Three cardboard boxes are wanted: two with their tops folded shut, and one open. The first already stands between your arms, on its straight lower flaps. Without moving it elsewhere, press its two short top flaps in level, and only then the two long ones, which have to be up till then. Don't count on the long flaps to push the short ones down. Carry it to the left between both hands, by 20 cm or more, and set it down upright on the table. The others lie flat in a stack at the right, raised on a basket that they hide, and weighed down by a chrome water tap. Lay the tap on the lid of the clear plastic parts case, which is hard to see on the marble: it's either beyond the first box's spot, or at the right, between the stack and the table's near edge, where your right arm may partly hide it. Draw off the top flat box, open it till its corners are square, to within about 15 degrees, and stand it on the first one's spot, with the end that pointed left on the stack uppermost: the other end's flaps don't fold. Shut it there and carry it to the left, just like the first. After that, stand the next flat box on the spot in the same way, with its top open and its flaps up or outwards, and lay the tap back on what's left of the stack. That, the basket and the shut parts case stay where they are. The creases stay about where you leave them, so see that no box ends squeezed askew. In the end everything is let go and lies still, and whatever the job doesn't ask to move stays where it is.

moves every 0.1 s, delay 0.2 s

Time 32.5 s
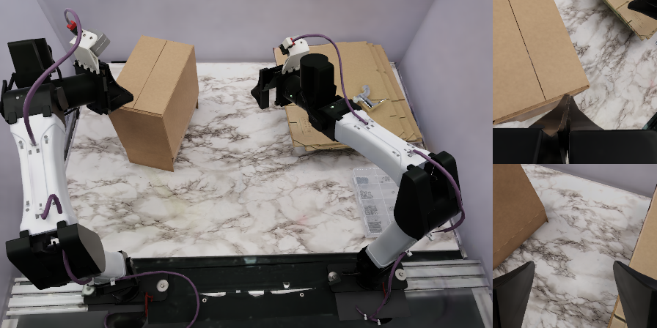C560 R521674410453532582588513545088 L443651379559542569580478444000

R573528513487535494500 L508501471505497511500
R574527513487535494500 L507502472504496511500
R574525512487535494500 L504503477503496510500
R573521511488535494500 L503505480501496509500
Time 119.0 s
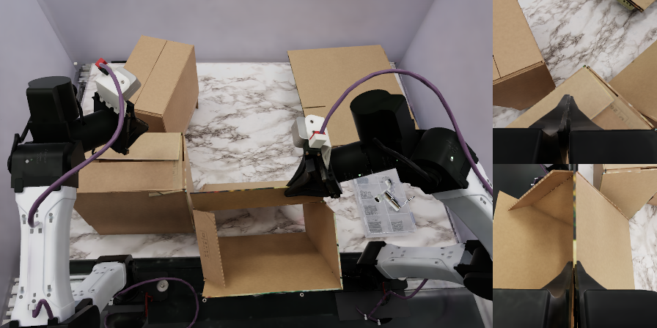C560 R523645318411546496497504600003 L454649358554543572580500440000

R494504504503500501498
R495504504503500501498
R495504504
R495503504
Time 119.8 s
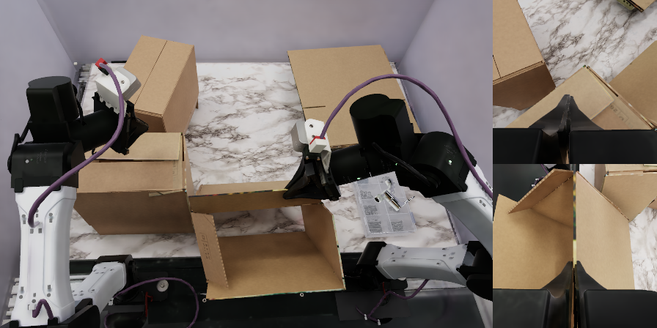C560 R522646318411544495496502600003 L454649358554543572580500440000

R499501504
R500501502
hold
hold
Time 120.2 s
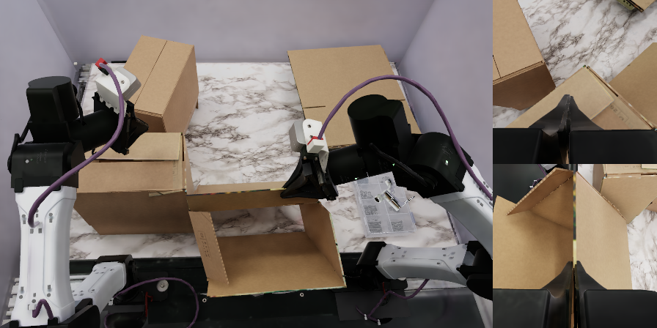C560 R521646318410544496496501600003 L454649358554543572580500440000

hold
hold
hold
R502503503500497500498
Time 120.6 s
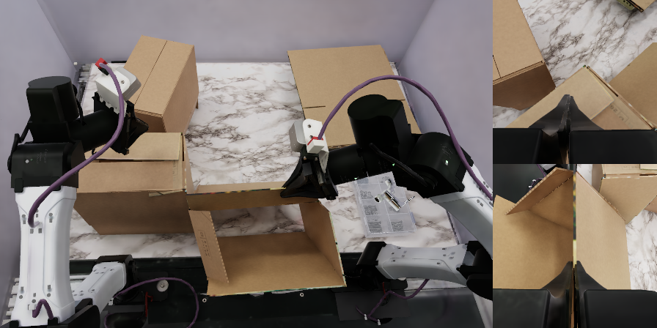C560 R521646318410544496496500600003 L454649358554543572580500440000

R504505507500493500498
R507506518500493500498
R510505526499493500498
R511503530498494500498
R512504531497495499498
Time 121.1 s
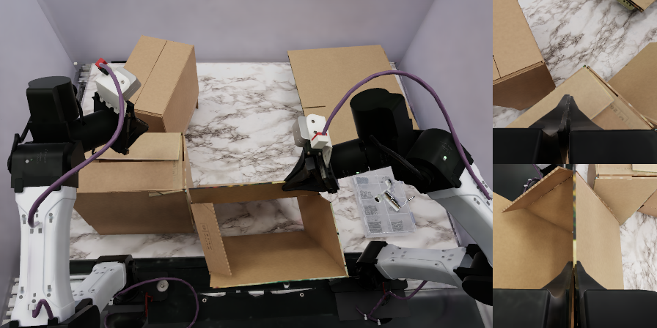C560 R522646323409542496495497600003 L454649358554543572580500440000

R513505529496495498498
R514505527495496498498
R514508527494497497509
R514508526494498498500
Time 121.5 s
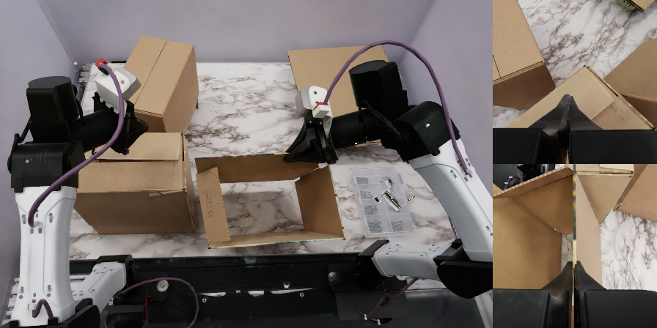C560 R524646339409541498495494600003 L454649358554543572580500440000

R511508526494498498514
R507508526493499499505
R503506523494498500500
R500499520496498503500
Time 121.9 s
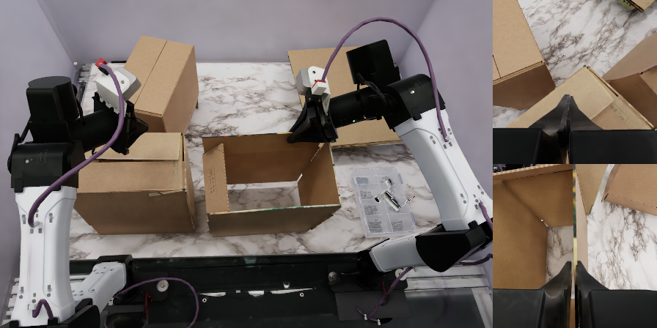C560 R527652354411546498497497600013 L454649358554543572580500440000

R500492508498497504500
R500491505497497505500
R499489504497497505500
R499489506497498505500
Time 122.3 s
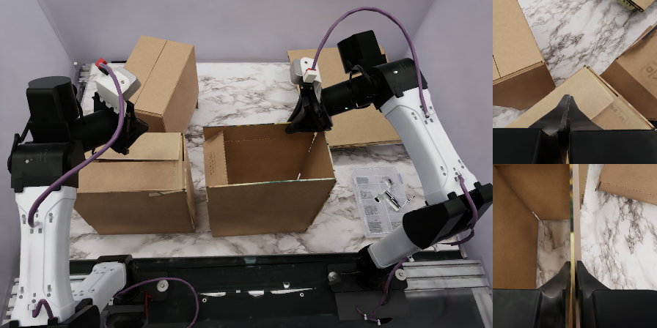C560 R527655362412548498497498600007 L454649358554543572580500440000

R499489503497498506500
R499489500497498506507
R499488500498498506507
R499488502497498505505
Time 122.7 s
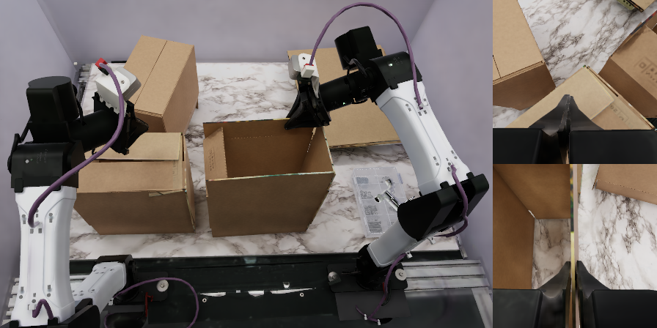C560 R527656365413548498497499600008 L454649358554543572580500440000

R498489503497499505500
R499489503497499505500
R499489501497499506500
R499488500498499506500
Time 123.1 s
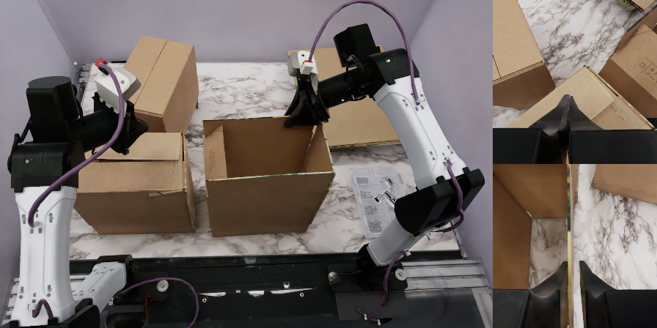C560 R527657368413548497497499600013 L454649358554543572580500440000

R499487498498499506500
R499486497498499505500
R499486497498499506500
R499486497498499506500
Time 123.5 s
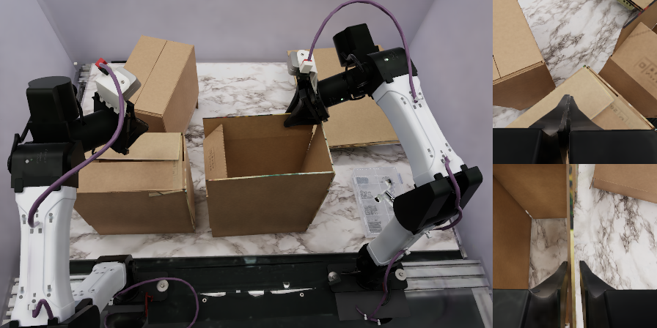C560 R527658368413548497497500600013 L454649358554543572580500440000

R499486496498499506500
R499488496498498505500
R499491496498498503500
R499496496
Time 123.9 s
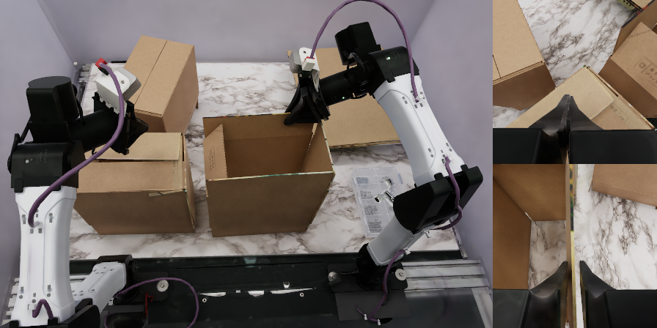C560 R527656369411546497497500600013 L454649358554543572580500440000

R500500497
R500502498
hold
hold
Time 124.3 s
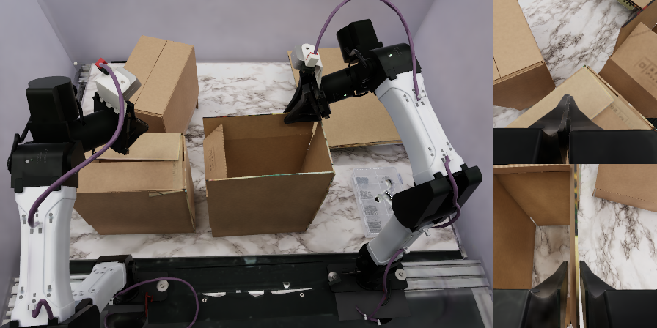C560 R526654368410544495495502600013 L454649358554543572580500440000

hold
R499493498500499502520
R498485495498498504520
R502472500498500511517
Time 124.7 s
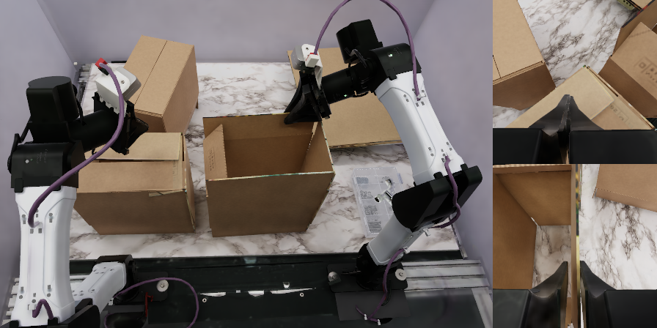C560 R526654368410544495495502600016 L454649358554543572580500440000

R507462505499502517500
R500471496499508511489
R488479485499512503487
R476489469501510495476
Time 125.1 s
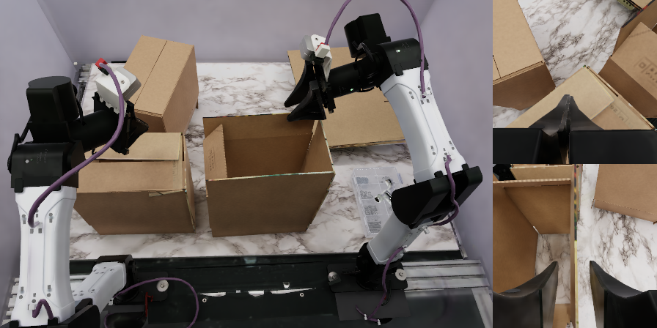C560 R528647370406535497498503600033 L454649358554543572580500440000

R470492463504509491485
R471500469504511489490
R470512480502510490492
R468518488502509492492
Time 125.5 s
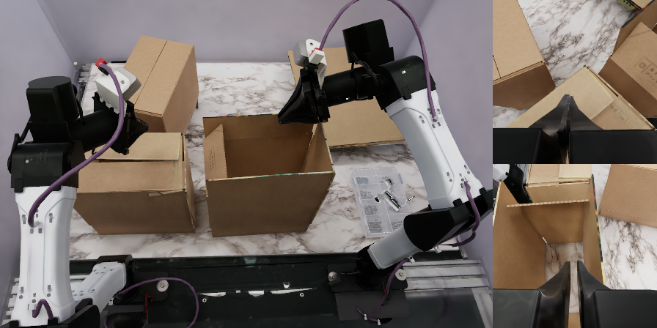C560 R521643357407537498499502600008 L454649358554543572580500440000

R471516494503508495500
R470518499504506498500
R469519502505505501500
R468523503504505502500
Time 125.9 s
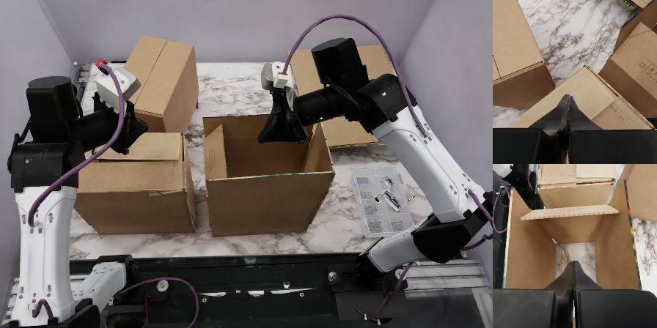C560 R510649349411545498499503600000 L454649358554543572580500440000

R468524502504505502500
R471514503504505502500
R474506504503505501500
R475499506503505501500
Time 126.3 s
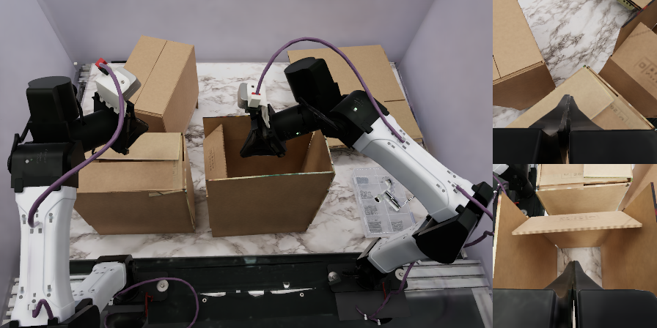C560 R501659346412548496497504600000 L454649358554543572580500440000

R475498507502505500500
R474492507503505501500
R475484507504505503500
R481483507505506504500
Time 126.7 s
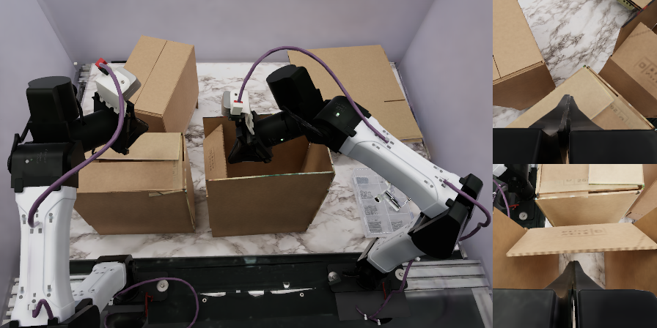C560 R495661345413550495497505600000 L454649358554543572580500440000

R482485507504506504500
R483488507504505503500
R482488507504505503500
R485489507504505503500
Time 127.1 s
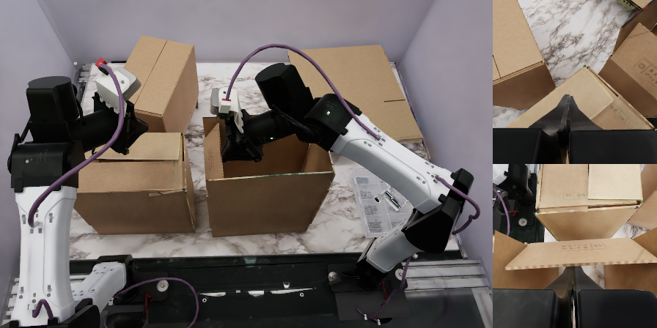C560 R491660345413549495497505600000 L454649358554543572580500440000

R486490507504505503500
R486488506504504504500
R484487506504504504500
R484488505504503504500
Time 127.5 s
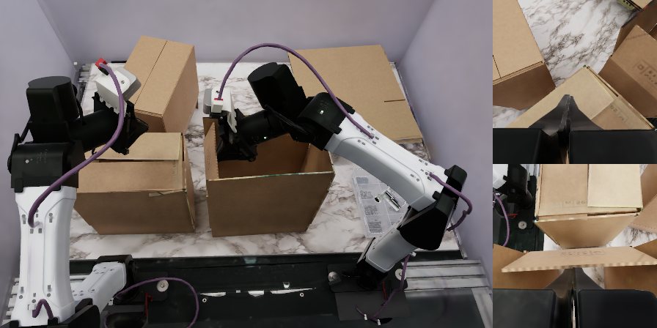C560 R488660345413550495497505600000 L454649358554543572580500440000

R486488505504503504500
R489489505504504504500
R491489506504504504500
R492489506504504504500
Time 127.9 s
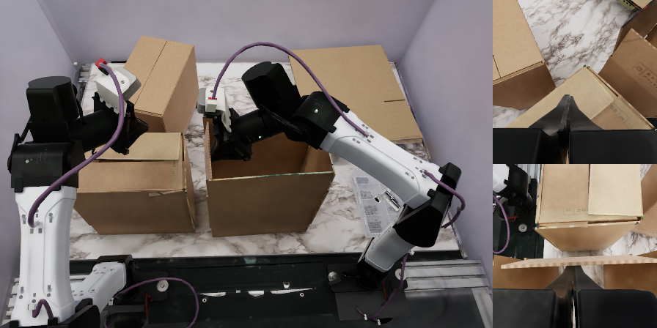C560 R486659344413550495496504600000 L454649358554543572580500440000

R492489506504504504500
R492489506504504504500
R493490505504504504500
R495492504503503503500
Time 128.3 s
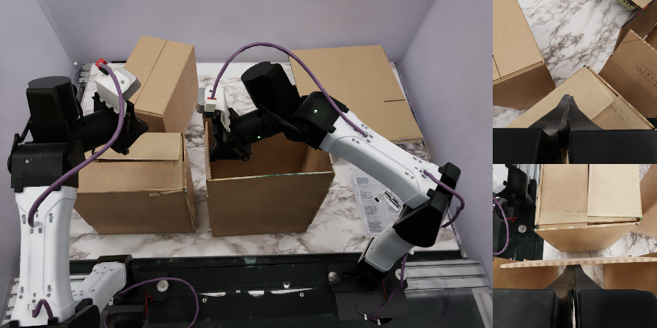C560 R485659345413549496498503600000 L454649358554543572580500440000

R497495503502502502500
R500497502
hold
hold
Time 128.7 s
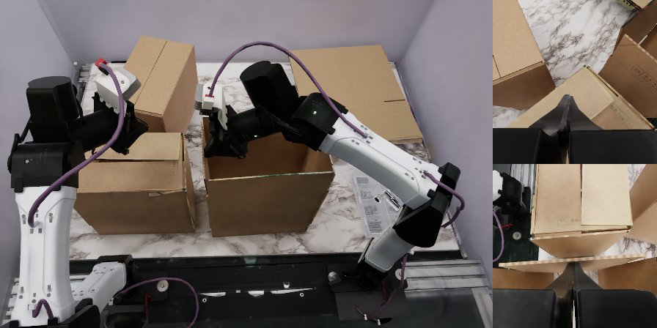C560 R484657346412547500500501600000 L454649358554543572580500440000

R502500499
R502500499
R502500499
R502500499
R502500499
R501500499
R501500499
R501500499
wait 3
R501500498
hold
hold
R516498496498498498500
R530496492497496496500
R532495491497496496500
R539480494498497498500
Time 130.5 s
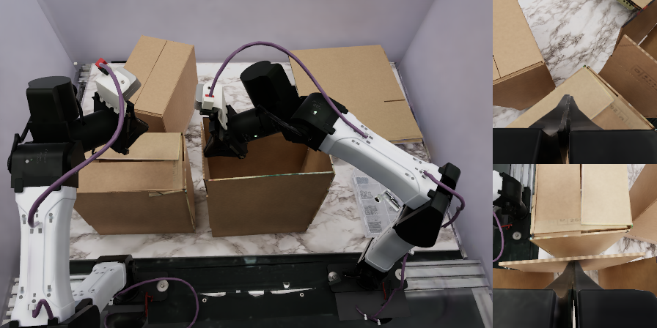C560 R485657345412548499500502600000 L454649358554543572580500440000

R542466495499497500500
R547458501501499504514
R552457505502500507509
R553473506502502508525
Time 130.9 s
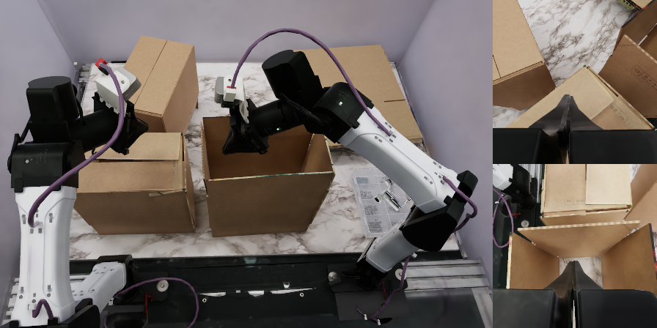C560 R495650345412548498499503600000 L454649358554543572580500440000

R550485506502502508516
R544497506501502507513
R541507506499502506519
R539512508498502505518
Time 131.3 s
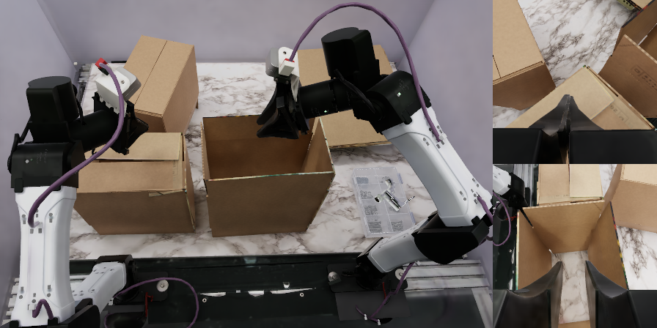C560 R512638349408539506506498600025 L454649358554543572580500440000

R539514509497502505513
R540512509498502506518
R540511508498502506518
R540511507497503507513
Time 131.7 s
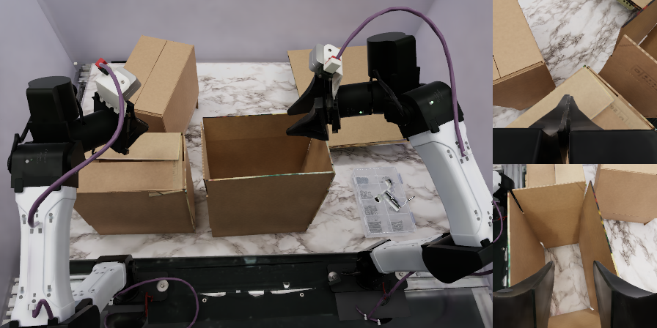C560 R529638354406532515515497599048 L454649358554543572580500440000

R539511509497505506518
R538513510496507506517
R538513512495508506512
R528513509495505505500
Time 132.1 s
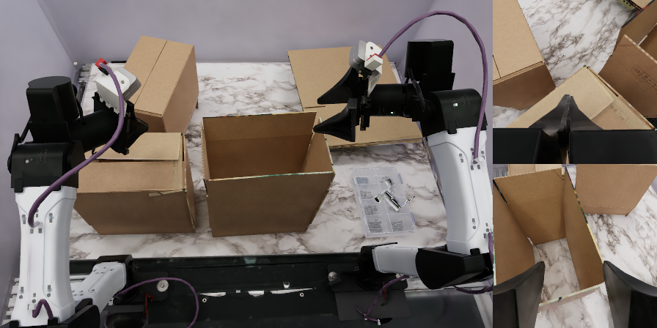C560 R541638358407527525525496597071 L454649358554543572580500440000

R527516508493510504506
R527520509491514504506
R530525509489521504506
R531524509490525503500
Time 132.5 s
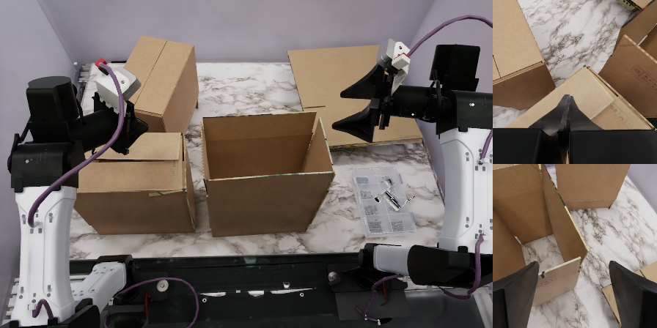C560 R552639362410524536536497593080 L454649358554543572580500440000

R528526507491526502500
R529527508491528501500
R530531509489530501500
R532532509488531501500
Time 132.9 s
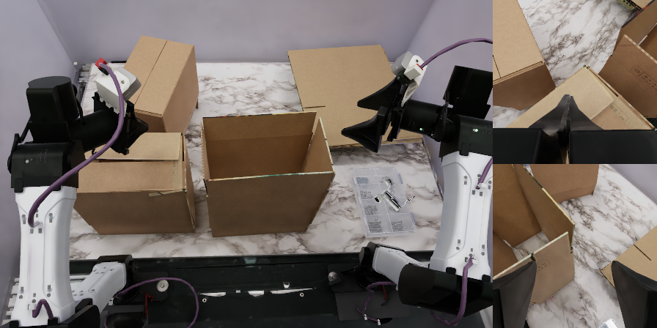C560 R560644361419525554556502583084 L454649358554543572580500440000

R533533509488532501500
R534534508489533501500
R534535508489533502500
R535534507489533502500
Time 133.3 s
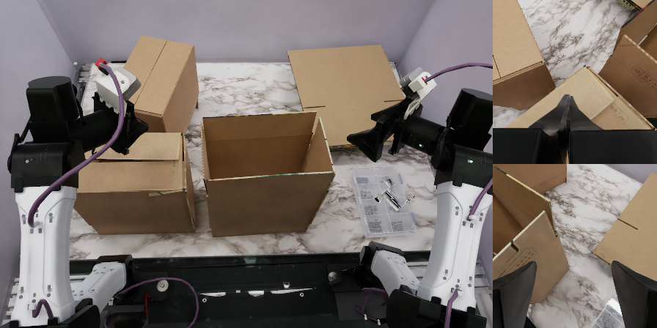C560 R567651359439529573578507562084 L454649358554543572580500440000

R537533507490534501500
R538532506490534501500
R539534506490535501500
R538534505490535501500
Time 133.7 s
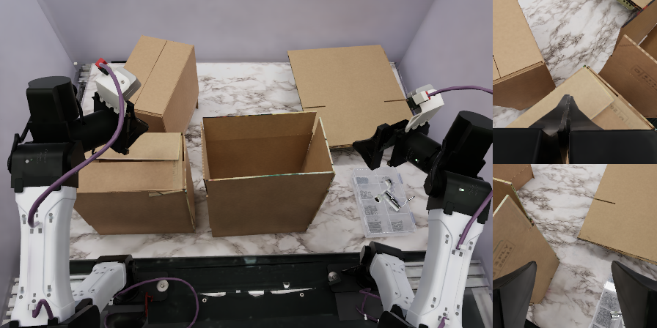C560 R573657357458533585591509541084 L454649358554543572580500440000

R537533504491535501500
R536532503492535501500
R538532502493536500500
R539531501493536500500
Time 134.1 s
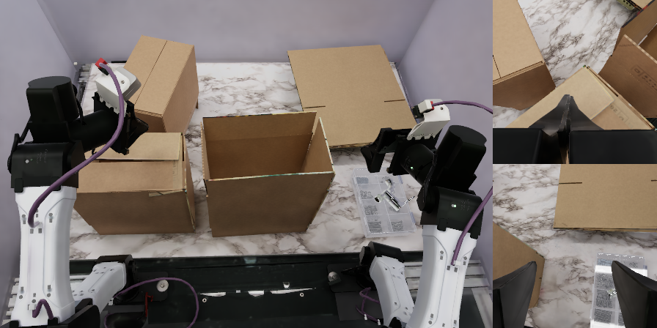C560 R581664356484539591599511513084 L454649358554543572580500440000

R538529500494536500500
R537528500494536500500
R535528499494535499500
R534528498494534499500
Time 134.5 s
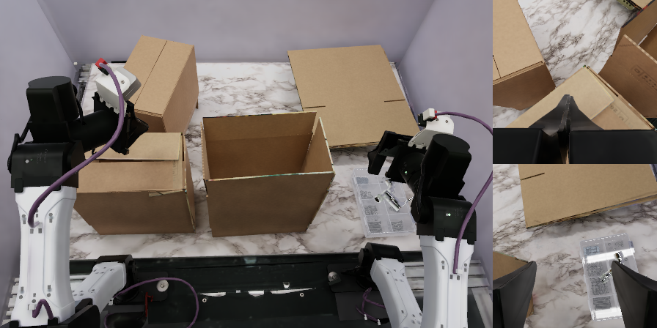C560 R588671355508544589598511485084 L454649358554543572580500440000

R534529497494534499500
R533531496493534499500
R532533495492533499500
R531535494491532499500
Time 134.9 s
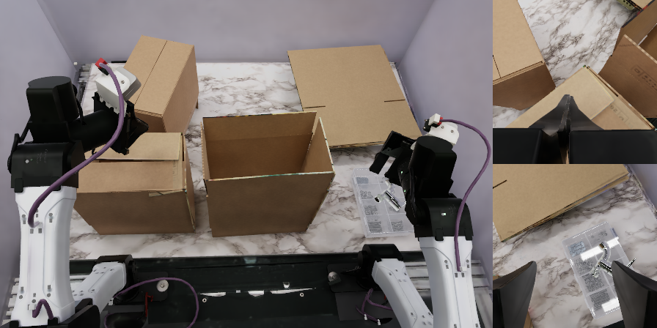C560 R594676354530547583591512461084 L454649358554543572580500440000

R531535493491532498500
R530534493492532498500
R528535494492531498500
R527536495493530497500
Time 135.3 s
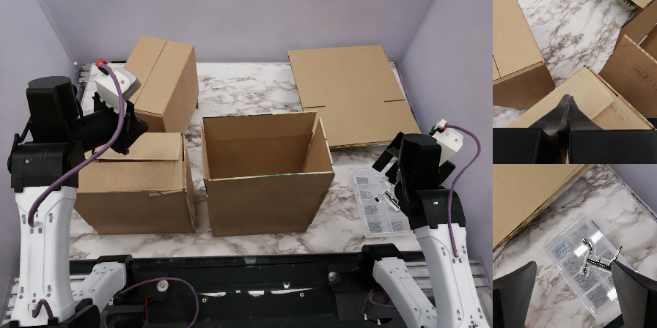C560 R601683354551552568576510436084 L454649358554543572580500440000

R524540495493525497500
R521541496494521496500
R517536497496516496500
R515529497498512496500
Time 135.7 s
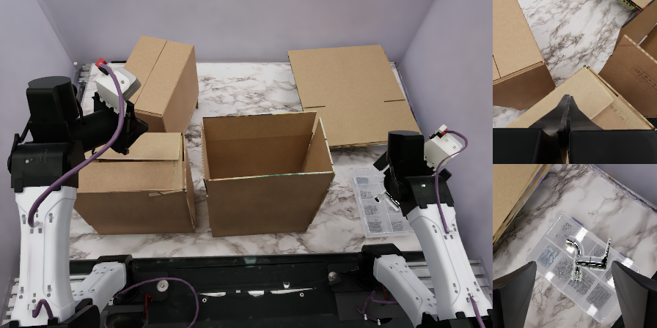C560 R605693354562557553562506421084 L454649358554543572580500440000

R513524496498509495500
R512521494497507495500
R511519494496506495500
R511517493496506495500
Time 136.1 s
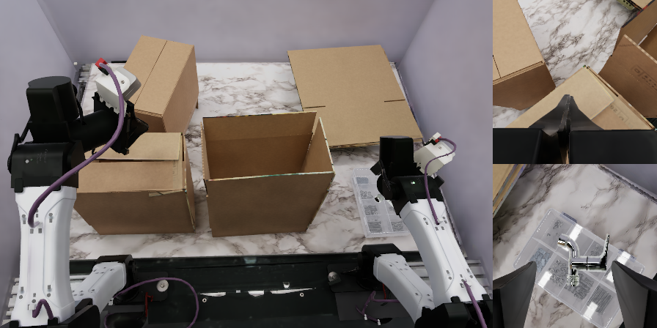C560 R606700354564558549558505419084 L454649358554543572580500440000

R511518493496505495500
R510518492496505495500
R510519492495505495500
R510516493495505495500
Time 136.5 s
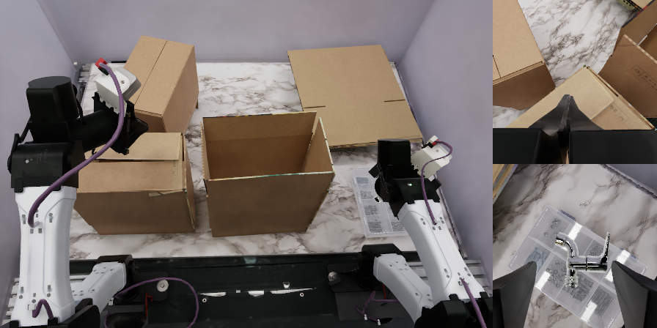C560 R606703354565559548558504418084 L454649358554543572580500440000

R510513493495505495500
R510510493496505495500
R510510493496505495500
R510510493496505495500
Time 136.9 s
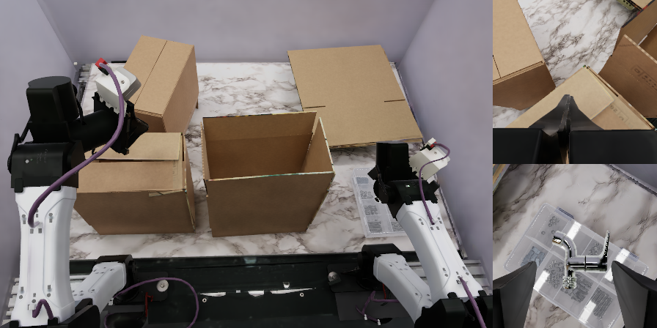C560 R606704354565559548557504418084 L454649358554543572580500440000

R510510493496505495500
R509508493497504495500
R507504495498503496500
R504501498499502498500
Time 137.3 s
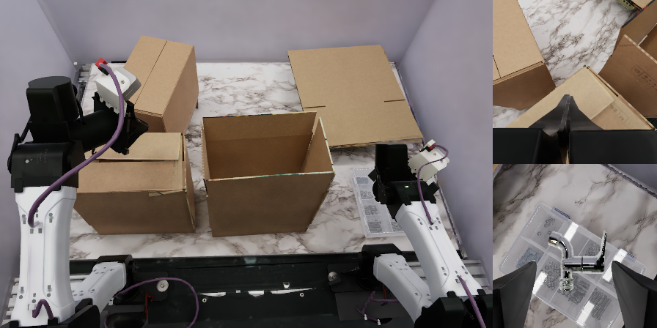C560 R607706353567559546556501417084 L454649358554543572580500440000

R502499499
hold
hold
hold
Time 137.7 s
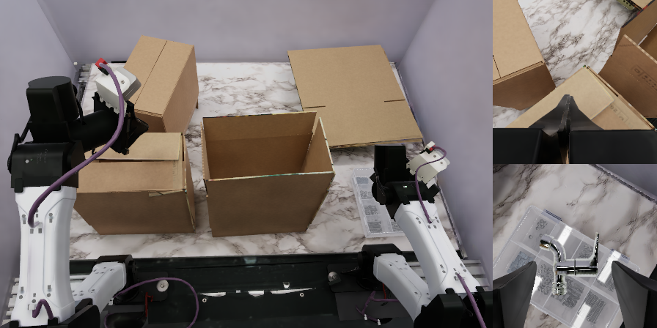C560 R609706352569557544554499416084 L454649358554543572580500440000

hold
R499507503502499500500
R499515505504499501500
R499523504503499501500
R500523502
R499515504
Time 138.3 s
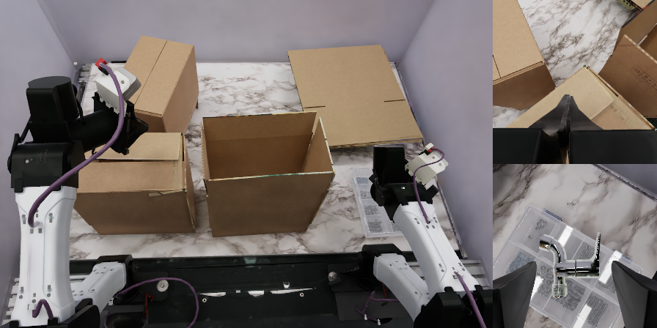C560 R609709352570557544554499416084 L454649358554543572580500440000

R498512504
R498511504
R498512502500498500500
R498511501
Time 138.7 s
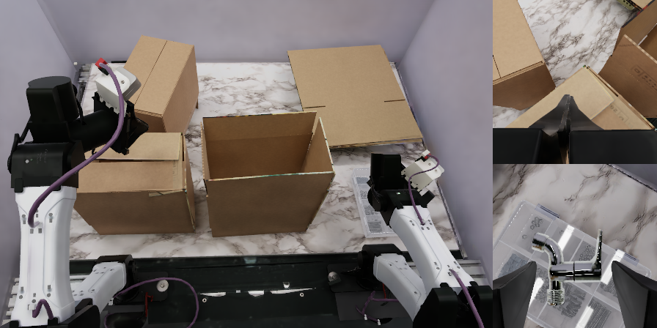C560 R609714352570556544553500415084 L454649358554543572580500440000

R498510500498498500500
R498510499
R498511498497498500500
R498510498497498500500
